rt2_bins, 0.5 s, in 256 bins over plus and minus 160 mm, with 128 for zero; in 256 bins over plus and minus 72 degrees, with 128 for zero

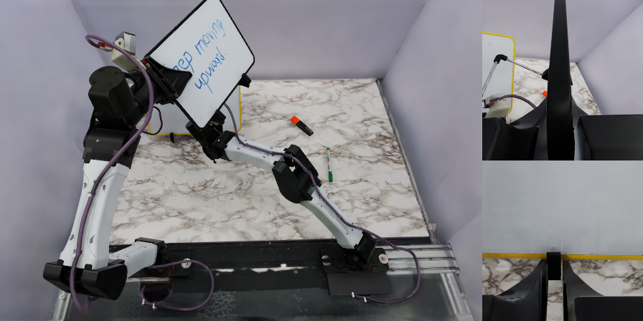R 457 136 48, 84 3 -54, 4 -100 1, 13. L 339 174 465, 89 -46 -1, -36 -71 61, 13. Camera -175 50 956, 50 -1 -87, -2 -100 0

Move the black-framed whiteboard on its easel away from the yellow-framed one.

0 135 135 116 128 128 128 255 128 128 128 128 128 128 255
